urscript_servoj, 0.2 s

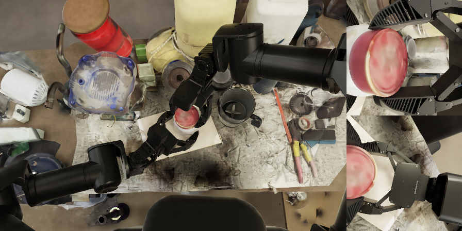R joints 72 -159 -56 -88 -42 -12 65, 367 18 105, -42 27 -87, 54 84 0, 75. L joints 135 120 91 -128 53 4 27, 380 8 43, 63 -68 -38, -73 -68 0, 88. Camera 145 6 868, 29 6 -95, -1 -100 -7
servoj([1.2589, -2.7711, -0.9808, -1.5361, -0.7343, -0.2160, 1.1285]) # right
rq_move(54) # right
servoj([2.3611, 2.0919, 1.5908, -2.2293, 0.9185, 0.0761, 0.4665]) # left
rq_move(17) # left

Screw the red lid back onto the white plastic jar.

servoj([1.2249, -2.7271, -0.9670, -1.6423, -0.7865, -0.0666, 1.0372]) # right
rq_move(165) # right
servoj([2.3602, 2.0920, 1.5918, -2.2304, 0.9196, 0.0762, 0.4672]) # left
rq_move(127) # left
